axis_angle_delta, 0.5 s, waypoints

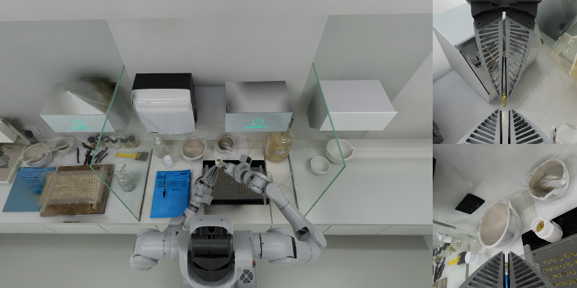R 526 -24 168, 63 52 -58, -9 -69 -72, 4. L 511 11 135, 82 -47 34, -10 -69 -72, 9. Camera -196 -36 1421, 56 3 -83, 1 -100 -3

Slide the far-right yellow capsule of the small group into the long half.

right position: -0.1 0.5 -0.7; rotation: -0.04 0.58 0.81 0.8; gripper: 0.3
left position: 0.0 0.0 0.0; rotation: 0.82 0.12 0.55 0.2; gripper: 0.7
